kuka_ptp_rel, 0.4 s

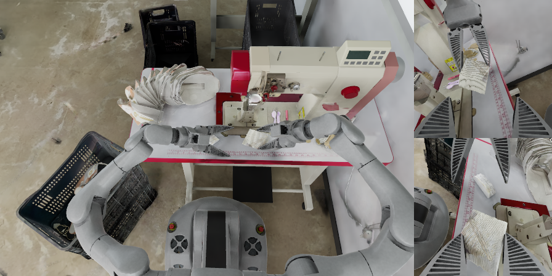R joints 62 -72 -128 -104 44 -11 59, 556 -177 116, 26 56 -79, 94 5 34, 68. L joints 12 57 50 -112 -32 16 -55, 539 -44 120, 19 -84 -50, -86 10 -49, 106. Camera 1 11 1124, 48 3 -88, 3 -100 -2

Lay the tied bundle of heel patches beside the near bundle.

R: PTP_REL {A1 -3.81, A2 1.46, A3 2.24, A4 0.65, A5 -1.29, A6 7.55, A7 -0.14}
R: GRIP(62.7)
L: PTP_REL {A1 0.46, A2 -1.28, A3 -1.00, A4 1.16, A5 1.58, A6 -1.21, A7 -2.01}
L: GRIP(107.5)
